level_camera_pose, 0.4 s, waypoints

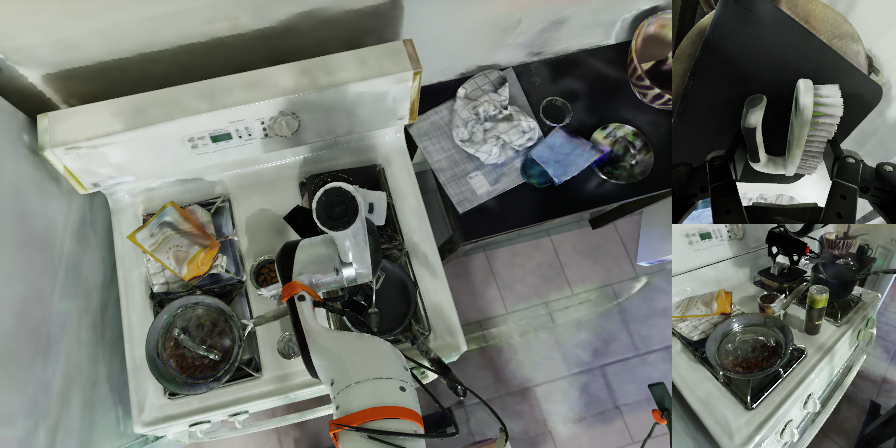R 15 982 322, 5 94 35, -66 -23 72, 65. Camera 1062, 0 96 27, 100 0 0
R504745330505594535434477572065

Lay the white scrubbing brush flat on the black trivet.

R504747329503593536433475570025
